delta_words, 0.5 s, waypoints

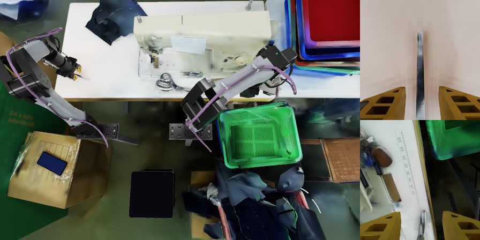R 252 701 279, -1 100 10, -18 9 -98, 34. L -562 853 426, -1 100 2, 36 -2 93, 28. Camera 873, -2 98 20, 100 2 0

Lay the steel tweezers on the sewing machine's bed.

L right 1 down 7 near 2 tipnear 1 tipright 1 close 4
